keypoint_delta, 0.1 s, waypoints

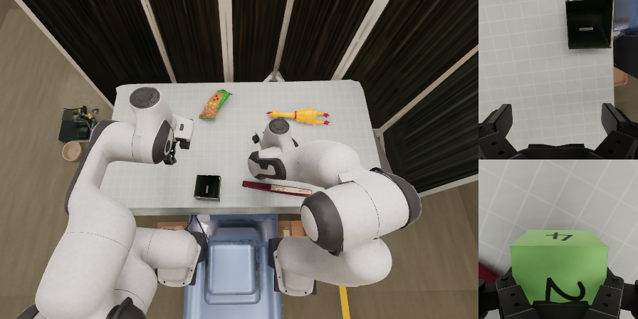R 135 1038 361, -1 100 -3, 89 2 46, 60. L -222 803 324, -2 100 1, -10 0 -100, 85. Camera 1123, 1 94 33, 100 -1 0

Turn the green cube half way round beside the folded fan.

R532509472559502504447500504
